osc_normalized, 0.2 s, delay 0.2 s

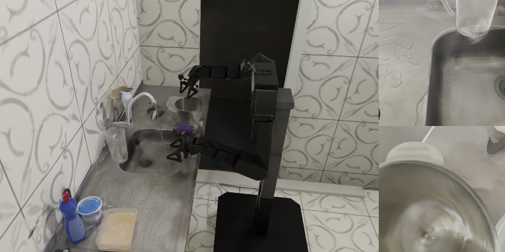R 450 -297 187, 43 41 -81, 58 -81 -10, 99. L 446 233 138, 93 1 -36, 0 -100 -2, 99. Camera 161 1562 1226, 11 -82 -56, -99 -14 0

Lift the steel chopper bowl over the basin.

[-0.002, -0.042, 0.002, 0.015, 0.010, 0.147, -0.99, 0.000, 0.000, 0.000, 0.000, 0.000, 0.000, -0.99]
